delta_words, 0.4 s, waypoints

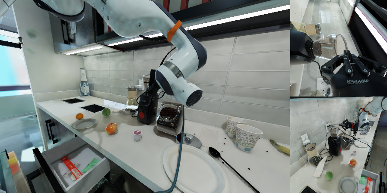R 68 -11 619, -30 -23 93, 8 -97 -21, 9. Camera 355, 1 21 98, 100 -4 0

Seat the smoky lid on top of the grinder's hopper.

R down 4 tipright 1 close 9
